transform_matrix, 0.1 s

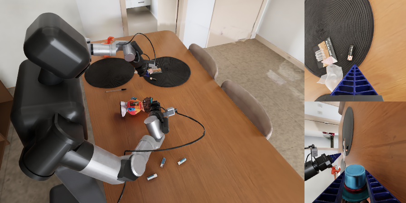R 455 169 69, 44 83 -34, 1 -38 -92, 46. L 509 465 64, 50 5 -86, -47 -82 -32, 0. Camera 147 -581 931, 24 65 -72, 93 -36 -1
right matrix: 0.900 0.013 0.435 0.455 -0.398 -0.384 0.833 0.169 0.178 -0.923 -0.341 0.069; gripper: 0.046
left matrix: 0.724 -0.474 0.501 0.509 -0.571 -0.819 0.051 0.465 0.386 -0.323 -0.864 0.064; gripper: 0.000

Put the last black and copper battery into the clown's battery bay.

right matrix: 0.900 0.012 0.435 0.455 -0.398 -0.383 0.833 0.169 0.177 -0.924 -0.340 0.069; gripper: 0.037
left matrix: 0.722 -0.475 0.503 0.514 -0.574 -0.818 0.051 0.469 0.387 -0.325 -0.863 0.060
